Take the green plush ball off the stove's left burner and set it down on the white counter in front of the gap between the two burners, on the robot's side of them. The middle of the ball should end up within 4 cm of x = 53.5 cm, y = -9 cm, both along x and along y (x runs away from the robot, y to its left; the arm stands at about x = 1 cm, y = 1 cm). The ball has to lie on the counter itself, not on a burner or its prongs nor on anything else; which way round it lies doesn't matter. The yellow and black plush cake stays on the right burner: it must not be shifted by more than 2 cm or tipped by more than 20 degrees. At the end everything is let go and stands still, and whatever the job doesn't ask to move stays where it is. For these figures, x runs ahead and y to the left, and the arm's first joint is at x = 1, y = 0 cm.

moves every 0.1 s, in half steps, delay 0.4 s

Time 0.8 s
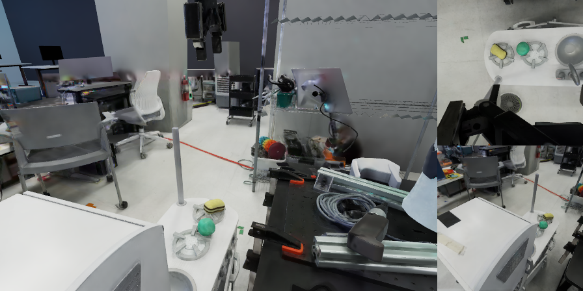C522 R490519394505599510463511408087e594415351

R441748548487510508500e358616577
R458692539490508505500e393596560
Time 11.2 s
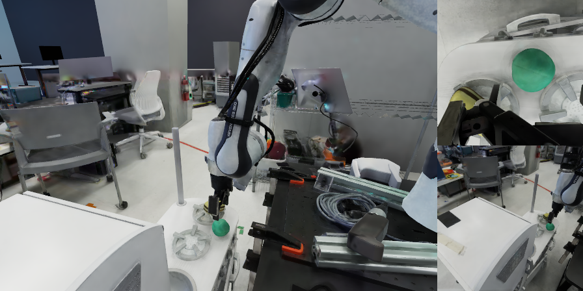C522 R504633414499600500462500408087e549470386

R500504500
R499506502
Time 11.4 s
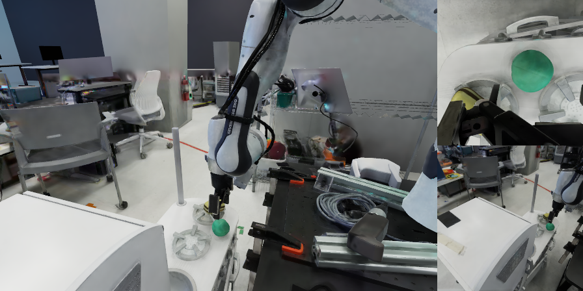C522 R504632414500600500462500408087e549469385

R499506504
R499504504
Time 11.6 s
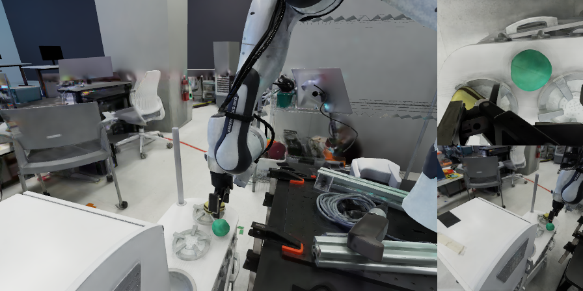C522 R504632414500600500462500407087e549469385

R499504504
R499504504
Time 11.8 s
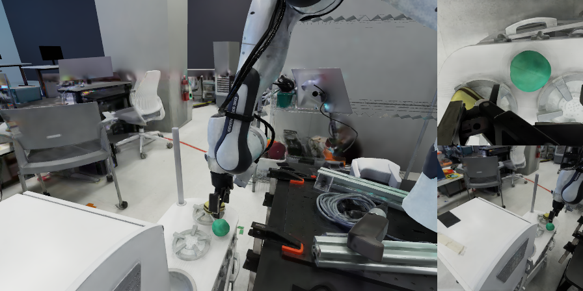C522 R504632414500600500462500407087e549469385

R499504504
R499504504
R499504504
R497504503
R497504503
R497504503
R497504503
R497504503
R497504503
R497504501
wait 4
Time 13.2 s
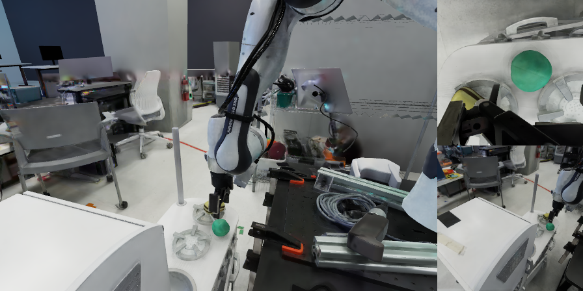C522 R504632414500600500462500407087e549469385

hold
hold
